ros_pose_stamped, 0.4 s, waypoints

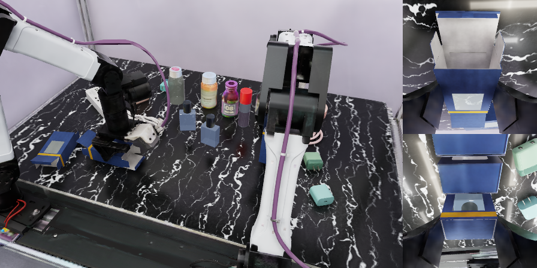R 395 -232 107, 19 -1 -98, -4 -100 1, 62. L 242 170 33, 0 -7 -100, -100 -4 1, 62. Camera -305 -324 651, 72 31 -63, 40 -92 0
right_pose: {position: {x: 0.3954, y: -0.2316, z: 0.1073}, orientation: {x: 0.995, y: -0.018, z: 0.095, w: 0.006}}
right_gripper: {position: 0.0616}
left_pose: {position: {x: 0.2421, y: 0.1701, z: 0.0335}, orientation: {x: 0.722, y: -0.691, z: 0.023, w: 0.026}}
left_gripper: {position: 0.0618}

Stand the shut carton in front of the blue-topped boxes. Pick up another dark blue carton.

right_pose: {position: {x: 0.3954, y: -0.2319, z: 0.1073}, orientation: {x: 0.995, y: -0.018, z: 0.095, w: 0.006}}
right_gripper: {position: 0.0559}
left_pose: {position: {x: 0.2371, y: 0.1653, z: 0.0257}, orientation: {x: 0.715, y: -0.698, z: 0.022, w: 0.033}}
left_gripper: {position: 0.0564}
